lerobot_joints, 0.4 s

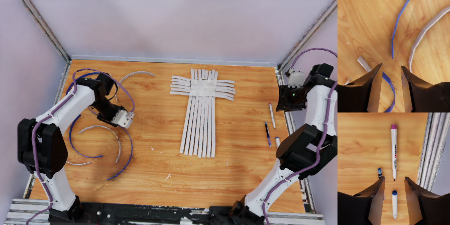R joints -30 130 118 -61 -9 -28, 425 -532 91, 33 0 -94, -1 -100 0, 31. L joints -13 119 92 -69 18 105, 366 200 56, -16 -29 -94, -89 46 1, 30. Camera 49 -48 855, 41 1 -91, 2 -100 0
{"right_j1.pos": -29.6, "right_j2.pos": 129.7, "right_j3.pos": 117.9, "right_j4.pos": -61.1, "right_j5.pos": -9.1, "right_j6.pos": -27.8, "right_grip.pos": 35, "left_j1.pos": -12.8, "left_j2.pos": 118.7, "left_j3.pos": 92.5, "left_j4.pos": -68.7, "left_j5.pos": 18.4, "left_j6.pos": 105.5, "left_grip.pos": 34}

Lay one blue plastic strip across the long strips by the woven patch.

{"right_j1.pos": -29.6, "right_j2.pos": 129.7, "right_j3.pos": 117.9, "right_j4.pos": -61.1, "right_j5.pos": -9.1, "right_j6.pos": -27.8, "right_grip.pos": 36, "left_j1.pos": -14.0, "left_j2.pos": 119.5, "left_j3.pos": 87.6, "left_j4.pos": -62.5, "left_j5.pos": 18.9, "left_j6.pos": 103.4, "left_grip.pos": 35}
